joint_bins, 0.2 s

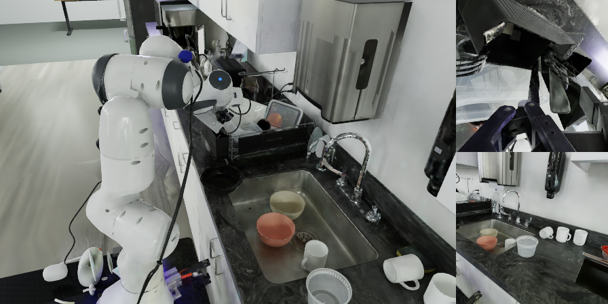R joints 39 8 21 -122 59 168 -31, 372 592 243, 16 70 -69, -62 62 48, 45. Camera 49 -616 841, 25 81 -53, 96 -29 0

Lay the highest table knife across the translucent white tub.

128 128 128 128 128 128 128 124
